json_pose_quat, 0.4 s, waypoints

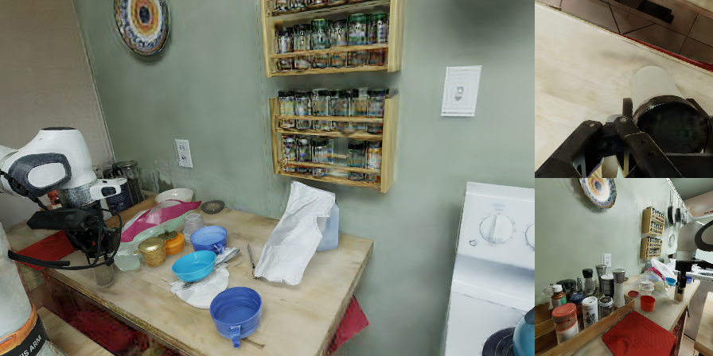R 255 154 72, 0 0 -100, -35 94 0, 48. Camera -82 -608 527, 78 52 -35, 53 -84 -8
{"arm": {"position": [0.255, 0.154, 0.072], "rotation": [0.001, 0.177, -0.984, 0.001], "gripper": 0.048}}

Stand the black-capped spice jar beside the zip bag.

{"arm": {"rotation": [0.000, 0.176, -0.984, 0.000], "gripper": 0.080}}
